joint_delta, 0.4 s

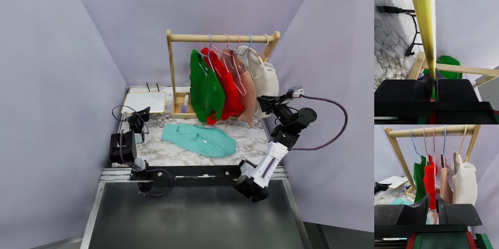R joints -39 49 64 -2 -62 13, 269 -322 435, 91 40 10, 40 -92 -2, 20. L joints 10 90 25 60 11 -91, 415 309 156, 99 -2 -11, 11 2 99, 4. Camera -165 44 952, 49 -1 -87, -2 -100 0

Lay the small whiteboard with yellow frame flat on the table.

R500500500500500500501 L610201405197626558496
